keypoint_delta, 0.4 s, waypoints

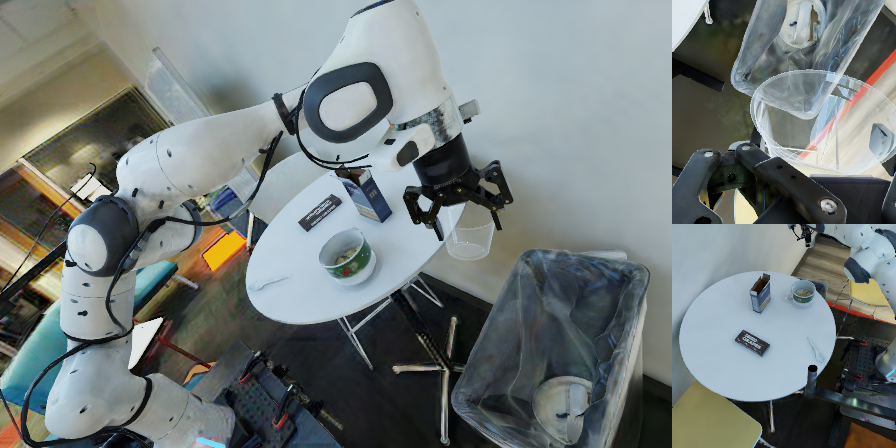R 28 376 416, -2 100 -9, 95 -1 -32, 82. Camera 509, -29 50 81, 86 50 0

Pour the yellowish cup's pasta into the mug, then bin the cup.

R506492501511502485504494493
